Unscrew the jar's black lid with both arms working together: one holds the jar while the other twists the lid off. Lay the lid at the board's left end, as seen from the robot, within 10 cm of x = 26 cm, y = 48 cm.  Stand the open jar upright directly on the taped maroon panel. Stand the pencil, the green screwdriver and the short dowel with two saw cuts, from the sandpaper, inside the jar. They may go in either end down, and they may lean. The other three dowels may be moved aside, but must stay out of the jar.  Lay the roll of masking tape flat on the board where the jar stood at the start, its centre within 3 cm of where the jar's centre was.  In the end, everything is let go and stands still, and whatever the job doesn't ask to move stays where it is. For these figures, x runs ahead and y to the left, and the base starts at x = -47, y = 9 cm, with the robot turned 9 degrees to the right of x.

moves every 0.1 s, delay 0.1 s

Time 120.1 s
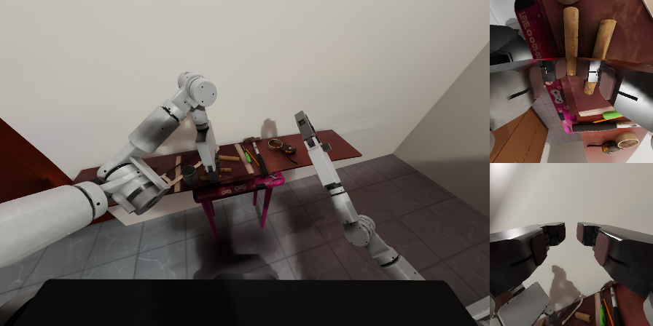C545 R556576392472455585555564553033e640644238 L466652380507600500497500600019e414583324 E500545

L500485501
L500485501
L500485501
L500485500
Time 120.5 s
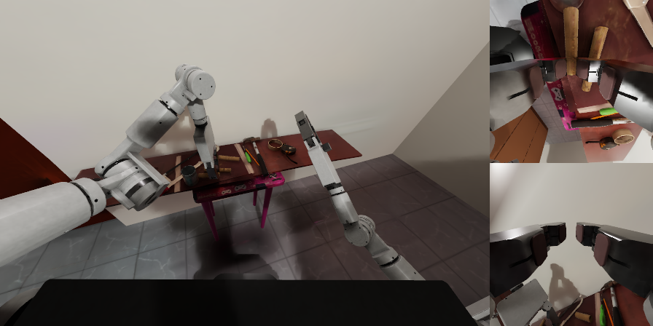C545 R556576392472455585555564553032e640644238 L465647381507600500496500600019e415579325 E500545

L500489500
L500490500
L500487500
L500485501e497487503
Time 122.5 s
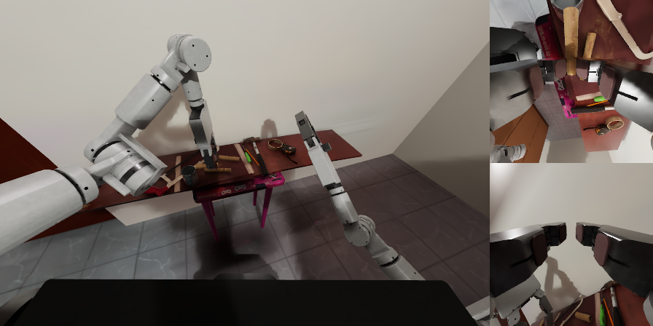C545 R556576392472455585555564553032e640644238 L465631381507600500496500600019e416566326 E500545

hold
hold
hold
hold
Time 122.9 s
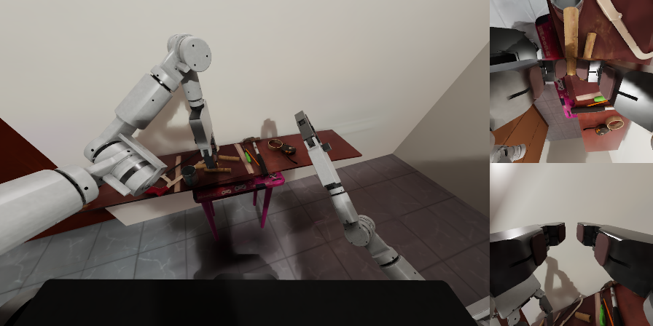C545 R556576392472455585555564553032e640644238 L465631381507600500496500600019e416566326 E500545

hold
hold
hold
hold
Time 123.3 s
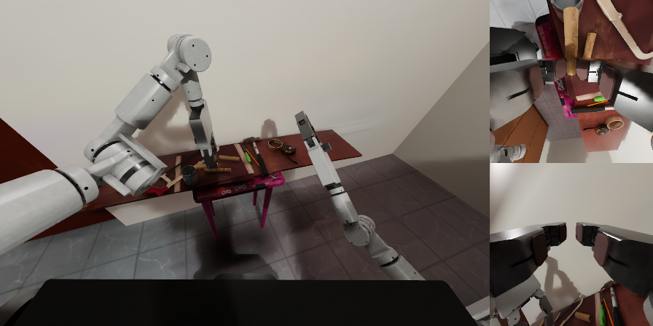C545 R556576392472455585555564553032e640644238 L465631381507600500496500600019e416566326 E500545

hold
hold
hold
hold
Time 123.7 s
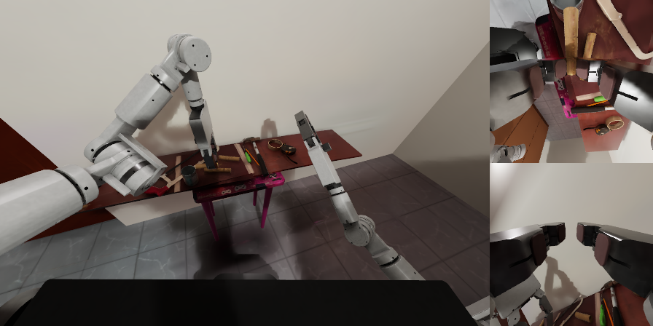C545 R556576392472455585555564553033e640644238 L465631381507600500496500600019e416566326 E500545

hold
hold
hold
hold
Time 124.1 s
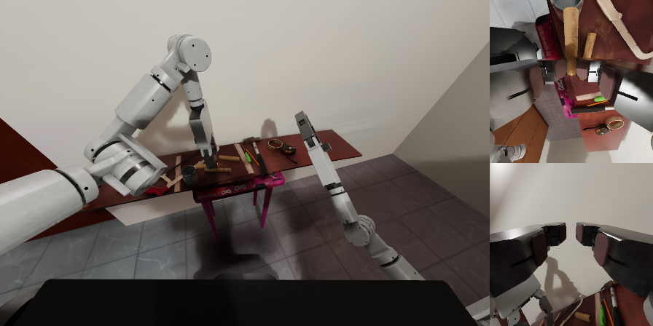C545 R556576392472455585555564553032e640644238 L465631381507600500496500600019e416566326 E500545

hold
hold
hold
hold
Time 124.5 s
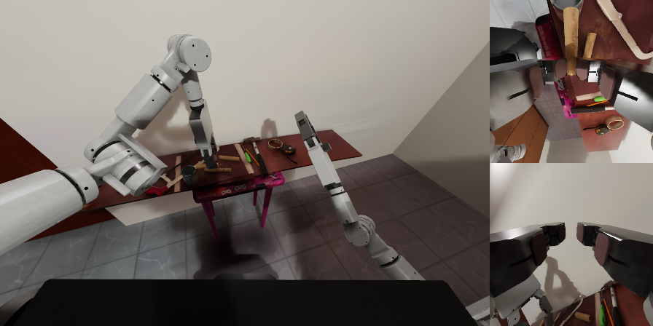C545 R556576392472455585555564553034e640644238 L465631381507600500496500600019e416566326 E500545

hold
hold
hold
hold
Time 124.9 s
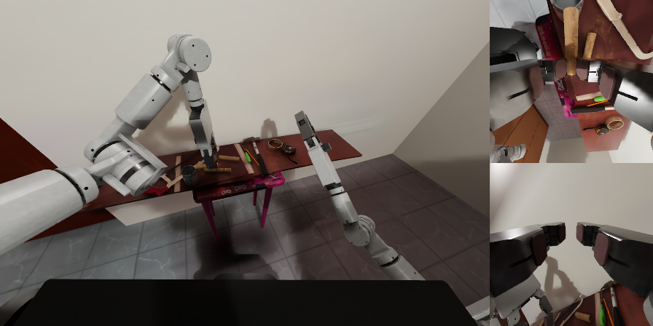C545 R556576392472455585555564553033e640644238 L465631381507600500496500600019e416566326 E500545

hold
hold
hold
hold
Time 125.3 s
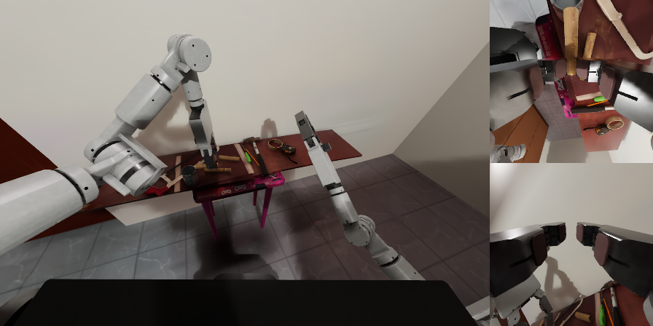C545 R556576392472455585555564553033e640644238 L465631381507600500496500600019e416566326 E500545

hold
hold
hold
hold
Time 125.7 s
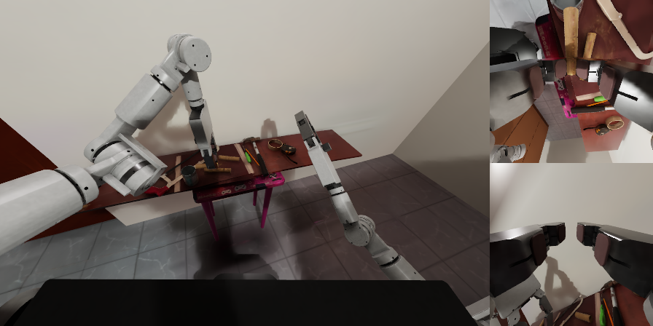C545 R556576392472455585555564553032e640644238 L465631381507600500496500600019e416566326 E500545

hold
hold
hold
hold
